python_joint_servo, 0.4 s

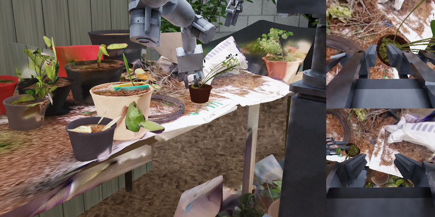R joints 148 -55 -76 -92 35 141 -3, 517 -462 301, 24 7 -97, 26 -97 0, 62. L joints 17 107 6 -41 -53 32 -53, 528 -218 82, 38 -55 -74, -72 -68 14, 24. Camera -296 836 399, 65 -70 -30, -73 -68 0
right.servo_j([2.576, -0.962, -1.319, -1.613, 0.603, 2.457, -0.049])
right.gripper.move(0.062)
left.servo_j([0.304, 1.867, 0.097, -0.713, -0.933, 0.561, -0.921])
left.gripper.move(0.024)

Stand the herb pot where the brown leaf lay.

right.gripper.move(0.064)
left.servo_j([0.249, 1.695, 0.023, -1.069, -0.809, 0.740, -1.065])
left.gripper.move(0.040)
